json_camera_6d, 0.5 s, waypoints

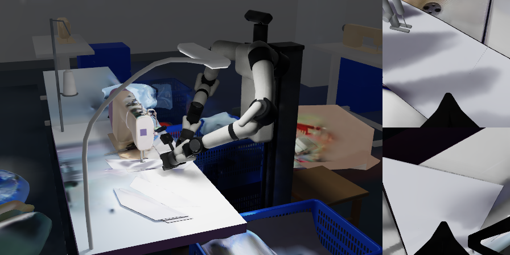R -55 139 1964, -32 93 -15, 8 -13 -99, 0. L -113 156 1916, -46 33 82, 82 -20 54, 0. Camera 819, 0 -94 -34
{"right": {"position": [-0.055, 0.139, 1.964], "rotation": [0.943, 0.332, 0.028, 0.076, -0.134, -0.988], "gripper": 0.000}, "left": {"position": [-0.113, 0.156, 1.916], "rotation": [-0.345, -0.921, 0.181, 0.817, -0.199, 0.541], "gripper": 0.000}}

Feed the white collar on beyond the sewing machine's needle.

{"right": {"position": [-0.091, 0.141, 1.971], "rotation": [0.946, 0.304, 0.116, 0.158, -0.118, -0.980], "gripper": 0.000}, "left": {"position": [-0.129, 0.165, 1.902], "rotation": [-0.410, -0.900, 0.145, 0.734, -0.232, 0.638], "gripper": 0.000}}
